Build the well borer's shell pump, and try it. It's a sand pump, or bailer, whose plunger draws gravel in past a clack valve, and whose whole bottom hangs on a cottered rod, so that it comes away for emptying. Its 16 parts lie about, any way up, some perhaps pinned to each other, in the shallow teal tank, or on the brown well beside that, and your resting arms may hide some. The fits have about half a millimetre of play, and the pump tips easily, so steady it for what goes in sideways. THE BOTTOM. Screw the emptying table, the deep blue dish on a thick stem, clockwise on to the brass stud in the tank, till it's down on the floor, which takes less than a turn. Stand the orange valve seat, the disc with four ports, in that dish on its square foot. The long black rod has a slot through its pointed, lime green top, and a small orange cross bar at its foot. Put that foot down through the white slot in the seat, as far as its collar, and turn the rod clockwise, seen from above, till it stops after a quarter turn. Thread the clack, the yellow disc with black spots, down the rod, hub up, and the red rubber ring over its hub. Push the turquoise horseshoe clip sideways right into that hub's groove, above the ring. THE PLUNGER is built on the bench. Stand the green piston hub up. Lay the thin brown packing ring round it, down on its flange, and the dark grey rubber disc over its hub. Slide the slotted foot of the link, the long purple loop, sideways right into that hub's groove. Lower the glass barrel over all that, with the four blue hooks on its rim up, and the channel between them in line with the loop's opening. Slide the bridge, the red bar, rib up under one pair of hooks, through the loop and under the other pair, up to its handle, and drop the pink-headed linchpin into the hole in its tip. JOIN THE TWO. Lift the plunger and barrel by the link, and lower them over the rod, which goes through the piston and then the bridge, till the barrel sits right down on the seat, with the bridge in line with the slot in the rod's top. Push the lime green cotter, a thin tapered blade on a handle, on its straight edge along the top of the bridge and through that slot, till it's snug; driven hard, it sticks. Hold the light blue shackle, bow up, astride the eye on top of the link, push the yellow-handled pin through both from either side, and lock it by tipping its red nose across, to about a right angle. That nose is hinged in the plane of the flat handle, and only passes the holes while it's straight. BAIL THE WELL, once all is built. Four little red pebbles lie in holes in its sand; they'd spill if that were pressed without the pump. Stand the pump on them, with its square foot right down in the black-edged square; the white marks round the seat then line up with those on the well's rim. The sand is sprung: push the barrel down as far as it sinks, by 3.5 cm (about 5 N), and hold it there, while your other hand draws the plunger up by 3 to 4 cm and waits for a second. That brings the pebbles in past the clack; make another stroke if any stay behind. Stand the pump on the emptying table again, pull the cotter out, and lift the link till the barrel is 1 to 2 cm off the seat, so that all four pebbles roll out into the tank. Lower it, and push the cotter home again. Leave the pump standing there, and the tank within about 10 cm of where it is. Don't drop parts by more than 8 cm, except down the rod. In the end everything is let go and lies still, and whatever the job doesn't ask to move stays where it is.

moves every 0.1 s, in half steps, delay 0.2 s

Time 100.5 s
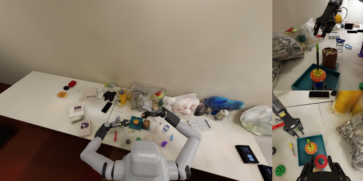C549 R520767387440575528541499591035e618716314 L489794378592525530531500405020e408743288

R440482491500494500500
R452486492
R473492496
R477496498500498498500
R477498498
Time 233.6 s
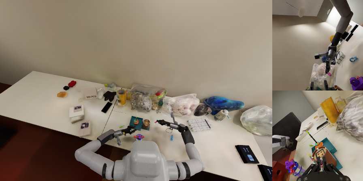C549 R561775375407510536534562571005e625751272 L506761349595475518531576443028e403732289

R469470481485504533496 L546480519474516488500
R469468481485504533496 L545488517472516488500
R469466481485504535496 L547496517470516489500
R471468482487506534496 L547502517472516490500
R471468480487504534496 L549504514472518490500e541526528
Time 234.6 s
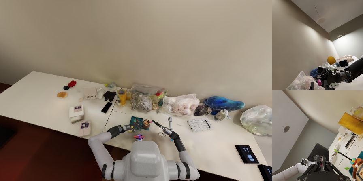C549 R547757367418466546494585552005e615762259 L527757359592462511523528407028e419736309

R493490495495502509496 L505500503
R493488495496502511496
R489490494496502513496
R491490493496502511496 Le497524478
R491490493496502511496 Le496530472
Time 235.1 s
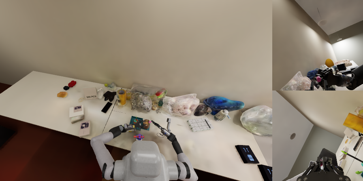C549 R544754365422460549485587548005e611764256 L529757360591460510521524405028e422740308

R493488495496502511496e480512487 L496498503
R495492497497500509496
R500496498
Le497516484
Le497516484
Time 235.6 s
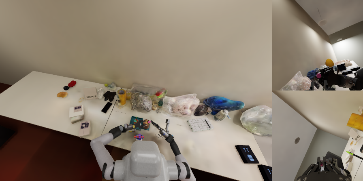C549 R542752364425456550480587546005e608766254 L529757360591460510521524405028e422742306

hold
hold
hold
L512496500500498500500
L525490502502496500500
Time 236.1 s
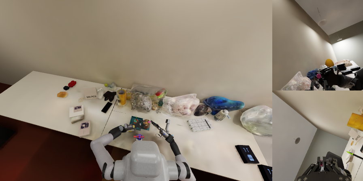C549 R542752364426456550479587546005e608766254 L529757360591460510521524405028e422744305

L539480502
L547476503502496498500e519528491
L539478502e518530487
L525484502
L512492502500500498481
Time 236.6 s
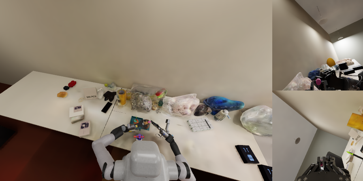C549 R542752364426456550479587546005e608766254 L538753360591460512524525406028e424747304

L504496501500500500481
L500498502500500500488
L500500500500500500495
L500500500500500500495
L500500500500500500495
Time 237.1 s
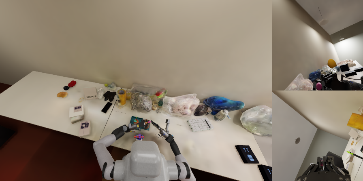C549 R542752364426456550479587546005e608766254 L539752361591460513524525406014e425748304

R500500500500502498514
R500500500500502498512
R500500498500500500508
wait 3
R513508490
R523516482
R520516489
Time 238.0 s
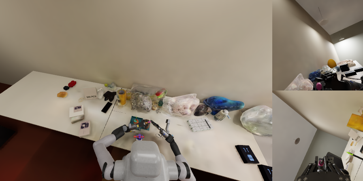C549 R543752364426455550479586546016e608766253 L539752361591459513524525406014e425749303

R518514489 Le502514488
R520512487 Le504516485
R520516489
R515512492
R513510492
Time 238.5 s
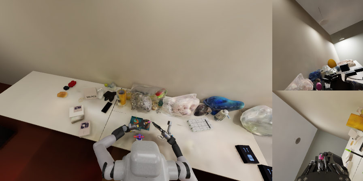C549 R548755360426456550479586546016e610764250 L539752361591460513524525406014e426750302

R513508492
R513510494
R513508494 Le504514487
R509506494 Le504514487
R506504497
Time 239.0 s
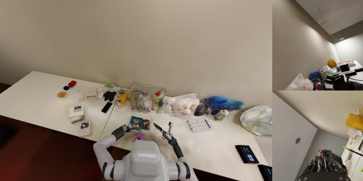C549 R551757358426456550479586546016e612763249 L539752360591460512524525406014e426751302

hold
hold
hold
hold
hold
hold
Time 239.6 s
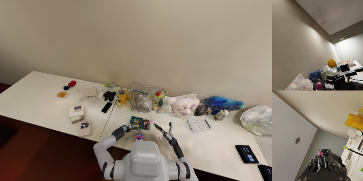C549 R552757358426456551480587546016e612763249 L539752361590459513524525406014e426752300

hold
R497510492503500493500 L499506496499502508490
R495518485508502487500 L496510490499502516490
R494532475512504476500 L488514486499504529490
R491540467515506469500 L487518480496506535490
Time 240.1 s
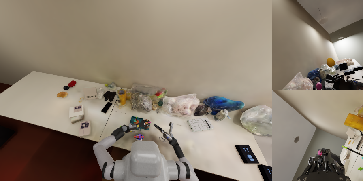C549 R551760357424458550484586548016e613762247 L539754360593465512522525406014e423750300

R490542463515506467500 L484518478496506537490
R490542463515506469500 L484518476496506539490
R490544463517506469500 L484518478496506539490
R490544463515506467500 L484516478498506537490
R490542463515506467500 L484516476498506537490
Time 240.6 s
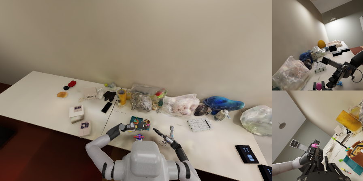C549 R549771348417475549513578561016e616758241 L536760354600499508508525404014e412739298

R492542461517506467500 L484516476496506539490
R492544461515506469500 L486516478496506539490e484472499
R490544463515506469500 L486516478498508537490e490476504
R490544463515506467500 L487514480498506535490
R490542463515506467500 L485514482498506537490
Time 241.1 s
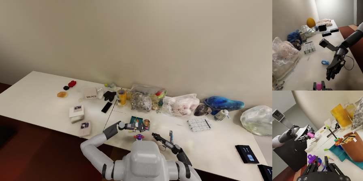C549 R547783339415493552538559571016e618753233 L533766347594534501493521402014e407730299

R490542461515506469500e487486459 L486516478496508537490
R490542461515506469500e483488460 L488516478498506537490
R490540465516508471500 L490516477498506537490
R490540463517506469500 L490514475496508537490
R490540463515506469500 L489514480496508539490
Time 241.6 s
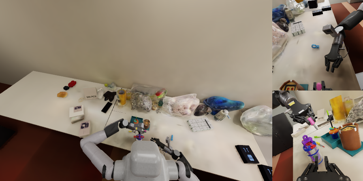C549 R545794330418511557557533576016e616749225 L529772342576564494483512402014e408724304

R488538463514506473500 L491514481498508535490
R490522475508504485500 L496506488499506520490
R491518479506504487500 L496508490499504516490
R491520483510504484500 L492512491499502520490
R491518481508504487500 L495510493499502518490
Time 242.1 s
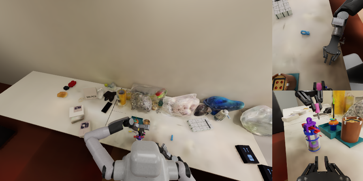C549 R543803323425523562565509576016e613745218 L526776337556582488475503403014e414719312

R494514485506504489500 L495506495498504514490
R494506491503502495500 L496504499499502508490
R495500497 L498508502e504508501
L498514502
L500516498
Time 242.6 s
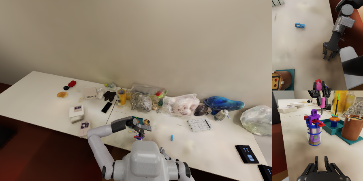C549 R542807320428526564566500575016e611744215 L525778336547587487473500404014e418717316

L500514500500500502490
L498516500
L498512502
L498506502
hold
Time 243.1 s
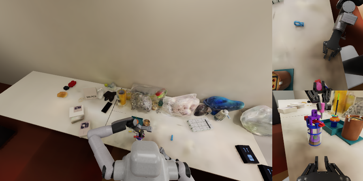C549 R542807320428526564567500575016e610744214 L525781335546588487473500404014e418718316

hold
hold
L498504502
L496506503502498498490
L496504503
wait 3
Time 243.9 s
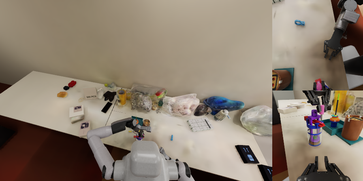C549 R542807320428526564567500575016e610744214 L525782335547587488474500403014e417719315

L500504500
L498510500
L498512500
L498510500
L498510502
L498512502
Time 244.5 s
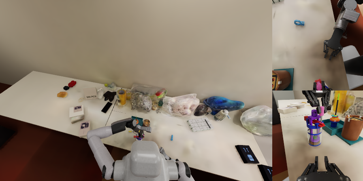C549 R542807320428526564567500575016e610744214 L525783335547587488473501404014e417720315

L500514500
L500514500
L500514500
L500514500
L500516500
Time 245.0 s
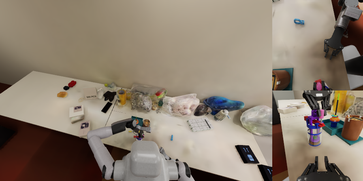C549 R542807320428526564567500575016e610744214 L525786335547587488474501404014e417721315

L500516500
L498512500
L500506500
hold
hold
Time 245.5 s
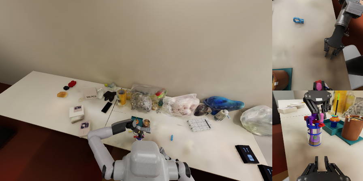C549 R542807320428526564567500575016e610744214 L525788335547587488474501404014e417722314

L498502500502498500514
L498502500502498500510
L498502498500500502508
L500500500
hold
hold
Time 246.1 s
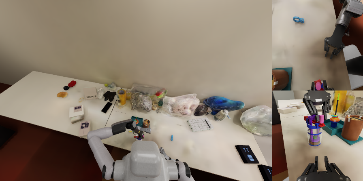C549 R542807320428526564567500575016e610744214 L525788335547587488474501403023e417722314

L492486503
L485472505
L475452508
L469440509
L481460509
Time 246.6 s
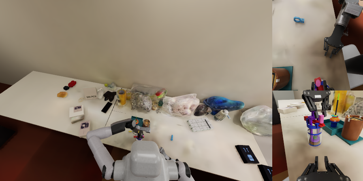C549 R542807320428526564567500575016e610744214 L522784336547588488474501403023e416720314

L495484505
hold
hold
hold
L496502499499498492535
L490504500497496484535
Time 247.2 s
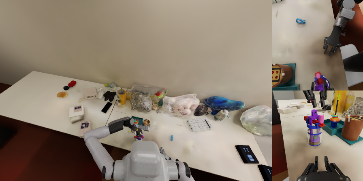C549 R542807320428526564567500575016e610744214 L519779337547588489474501403023e412717310

L479512497494490475524
L475516496493486469506
L469520495493486467500
L469518495493486467500
L467520497493486467500
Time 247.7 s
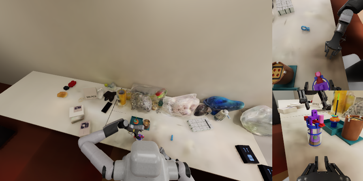C549 R542807320428526564567500575016e610744214 L516780336568573490482504402058e404720299

L467522499493486467500
L469522499493486471500
L473520498492488477500
L479516497493492481500
L488512498496494490500
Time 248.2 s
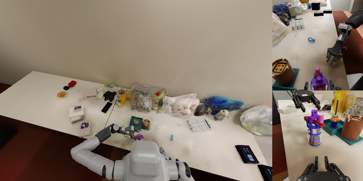C549 R542807320428526564567500575016e610744214 L509783336586550495493502400058e397722286

L488512498496494490500
L489508498498494486500
L484514499496494486500
L486512498495494485500
L488512498496496490500
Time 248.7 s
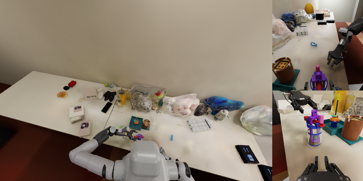C549 R542807320428526564567500575016e610744214 L507784336592539499498501400058e396723283

L493510497
L498504498
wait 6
L516506501
L535512501
L544514499500502498500
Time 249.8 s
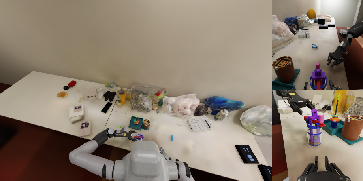C549 R542807320428526564567500575016e610744214 L506786336594535500500499400058e397725283

L542514497
L530510499
L520506499
L514504500
L514506500
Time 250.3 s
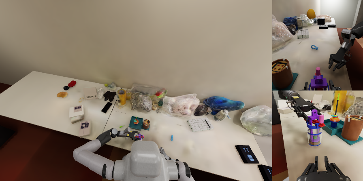C549 R542807320428526564567500575016e610744214 L514788336594534499500499400058e399729286

L510504498500502500476
L504502499500502500476
L502500500502500500485
L502500500502500500491
L502500500500500500491
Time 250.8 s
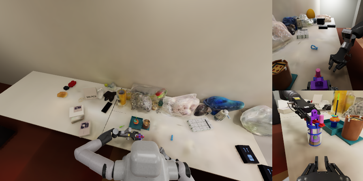C549 R542807320428526564567500575016e610744214 L516789336594534499499500400044e400730287

L502500500500500500491
L502488500
L502478500
L500460502
L500448502
L502442502
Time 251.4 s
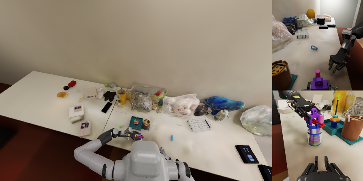C549 R542807320428526564567500575016e610744214 L516786336594535499499499400044e399728287

L502442502
L500446502
L500452502
L500460502
L502462502
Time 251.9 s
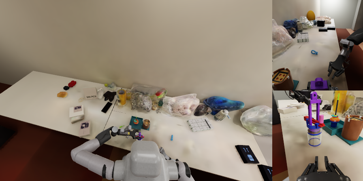C549 R542807320428526564567500575016e610744214 L516774336594534499499499400044e397723285

L502456502
L502444502
L502458502
L502480502
L502492500
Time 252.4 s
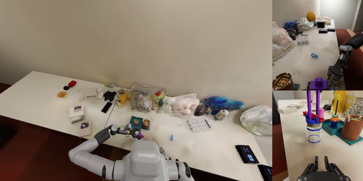C549 R542807320428526564567500575016e610744214 L516765336594535499499499400044e396720283

L502492500
L502494502
L500496502
hold
hold
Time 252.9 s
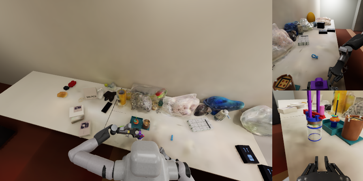C549 R542807320428526564567500575016e611745215 L516765336594534499499500400044e395720283

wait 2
R496488515 L499486508500496500490
R491474532500498500500 L497470519500494500490
R485450557504496501500 L495448531502488500490
R483436574504494501500 L493434542504484499490
R481432584506492501500 L491428544506484499490
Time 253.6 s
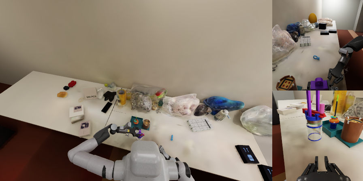C549 R540802325427526564566501575016e611747218 L515759339594534504504499400044e395718283

R479432586506492501500 L491428544504484499490
R480444580506494501500 L492436538504486499490
R481454570506494501500 L493444534504488499490
R486466561502494500500 L495454529502488500490
R486472563502494500500 L495454533504488501490
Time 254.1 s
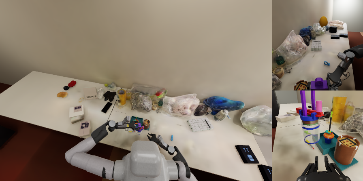C549 R536789345424523560562500579016e613755231 L513742350593532517518501402044e394714281

R485474567502494500500 L496452535504488501490
R484476565502494500500 L497452533502488500490
R485478569502494500500 L501456534502488500490
R483484572500494500500 L502456540502486500490
R485484569 L502458540502488500490
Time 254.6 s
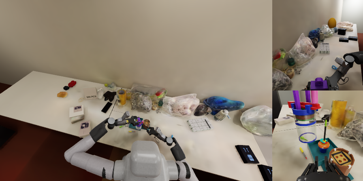C549 R532784360421524556558499582016e612762248 L512731358590532528529503404044e394713283

R483486570500494500500 L503460542502486500490e510512525
R483492570500492500500 L504462548502484500490e513514528
R485492571500494500500 L505464544502486498490
R485494569500494498500 L503470544500486500490
R483496572500494498500 L501470544500484500490
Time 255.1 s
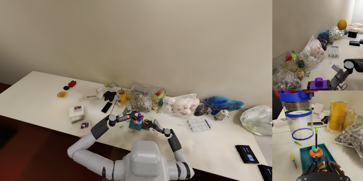C549 R528782377418525551553500585016e608766266 L513721369586531540541503409044e396714289

R485496569500494498500 L499472543500486500490
R490496540 L481488548496480501490
R496496515 L464502554494472503490
L466514542496478503490
L478520526496486503490
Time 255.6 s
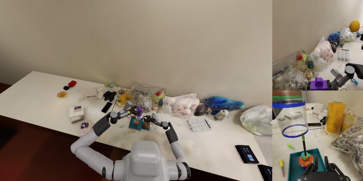C549 R525781389416526548550500587016e604766280 L510718381577534554557501418044e399715294

L486534514496492501490
L493546507
L496556503
L496556501
L496542501
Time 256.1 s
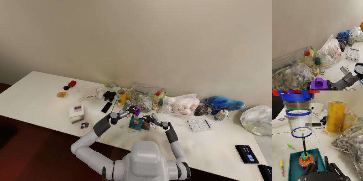C549 R525782389416526548550500587016e604766280 L507725384574534558562500421044e399716293

L496534501e501518494
L496528503e501518496
L500528500
L500522502
L498520502
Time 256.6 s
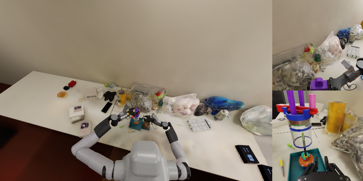C549 R525782389416526548550500587016e604766280 L507733384574535558562500421044e399719291

L498514502
L498514500
L498516500
L498520500
L498514502
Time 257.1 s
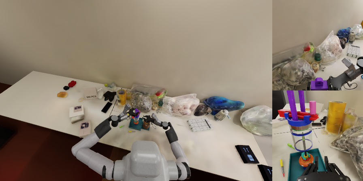C549 R525782389416526548550500587016e604766280 L507736384574535558562499421044e399720291

L498508502
L498504502
L498504502
L498504502
L498504502
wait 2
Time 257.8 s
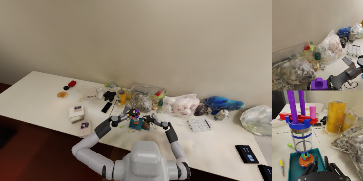C549 R525782389416526548550500587016e604766280 L507738384574535558562499421044e399721291

hold
L500506500
L500512500502498500490
L500512500
L502510498
L502508498
L502510498
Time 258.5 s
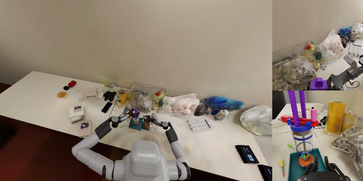C549 R525782389416526548550500587016e604766280 L506740384573535559563500422044e399721290

L500512498
L500512500
L500516500
L500518500
L500522500
